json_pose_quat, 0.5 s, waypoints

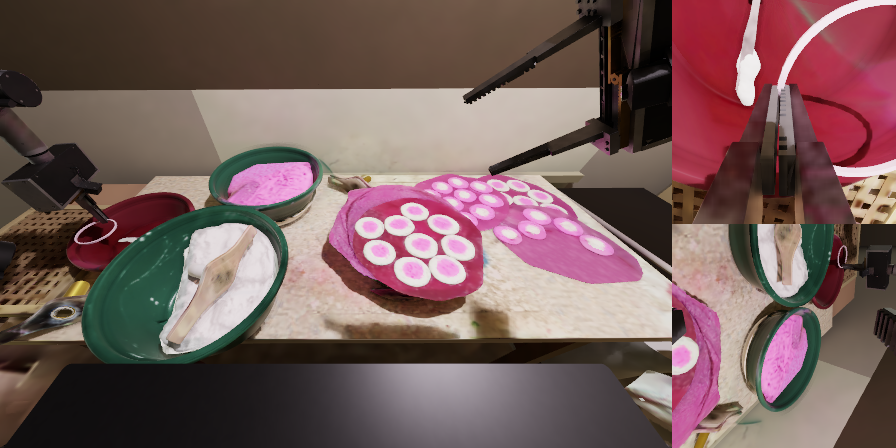R 384 -172 436, 13 78 -61, 10 60 79, 91. L 567 630 133, 1 3 -100, -97 -23 -1, 2. Base. Head 0 45. Camera 143 -1 537, 70 0 -71, 0 -100 0
{"right": {"position": [0.384, -0.172, 0.436], "rotation": [0.034, 0.073, 0.895, 0.439], "gripper": 0.091}, "left": {"position": [0.567, 0.630, 0.133], "rotation": [0.014, -0.784, 0.621, 0.008], "gripper": 0.002}, "base": [0.000, 0.000, 0.000], "head": [0.000, 0.784]}

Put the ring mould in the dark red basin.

{"right": {"gripper": 0.092}, "left": {"position": [0.578, 0.630, 0.090], "rotation": [0.027, -0.842, 0.539, 0.002], "gripper": 0.000}}
